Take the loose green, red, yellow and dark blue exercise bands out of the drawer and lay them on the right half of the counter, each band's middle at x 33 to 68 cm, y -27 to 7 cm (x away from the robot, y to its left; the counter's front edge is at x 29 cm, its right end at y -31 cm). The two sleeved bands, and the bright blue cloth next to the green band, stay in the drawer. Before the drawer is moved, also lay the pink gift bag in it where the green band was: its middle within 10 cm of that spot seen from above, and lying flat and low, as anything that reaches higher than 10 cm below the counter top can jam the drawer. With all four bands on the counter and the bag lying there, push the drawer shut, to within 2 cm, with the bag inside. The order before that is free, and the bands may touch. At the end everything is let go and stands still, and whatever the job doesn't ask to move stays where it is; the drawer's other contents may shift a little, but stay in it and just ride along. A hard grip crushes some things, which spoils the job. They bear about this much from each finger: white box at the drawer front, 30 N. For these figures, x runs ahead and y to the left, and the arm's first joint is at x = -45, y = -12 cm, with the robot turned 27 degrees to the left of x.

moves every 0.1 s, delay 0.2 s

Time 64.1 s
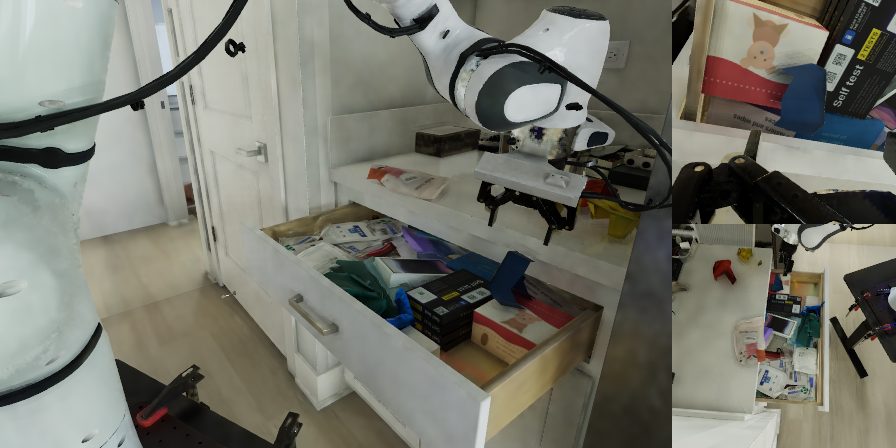C522 R578572408505595530422485561087e477462342

R512515499505502499500
R513512499504503499500
R514509499504503499500
R515506500503504499500
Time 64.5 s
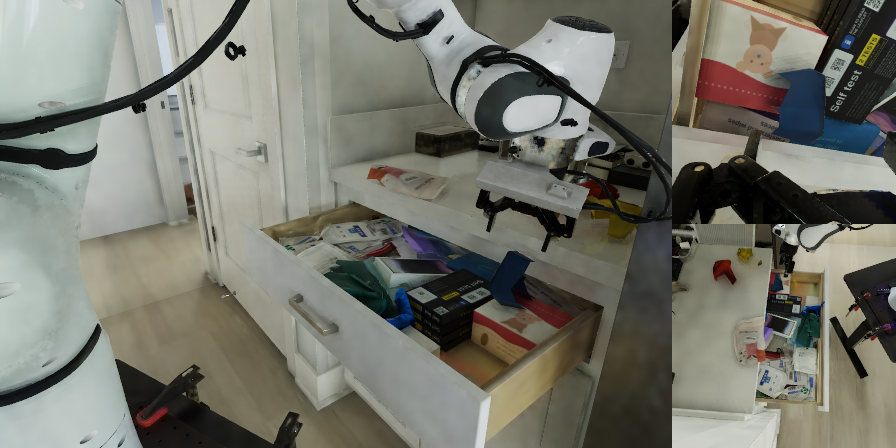C522 R577575408504595532421484558087e478462341

R515505500503504499500
R515505501503504498500
R515505501503504498500
R513505500502503499500
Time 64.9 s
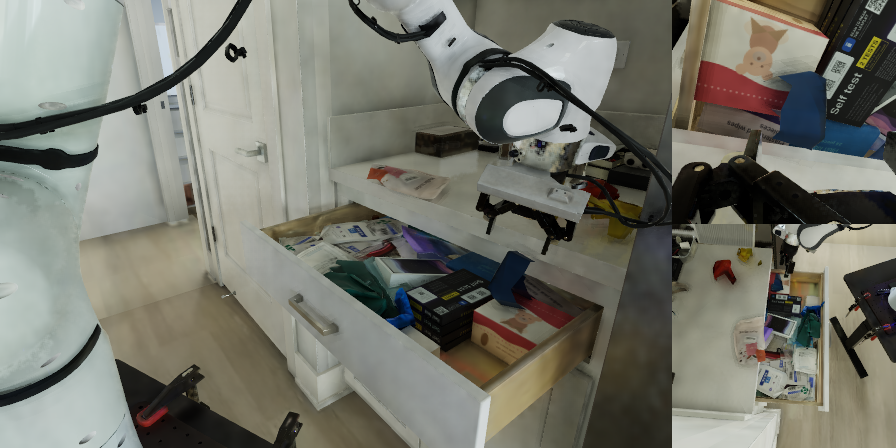C522 R578575408504594533421483559087e478462341

R510504500
R507501501
R505499502
R503498501
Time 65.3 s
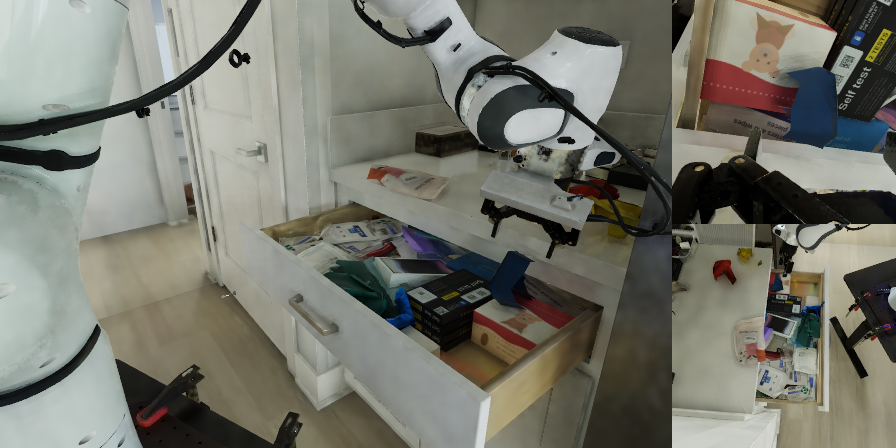C522 R580577408505594534422483560087e480463342

hold
hold
hold
R498500500
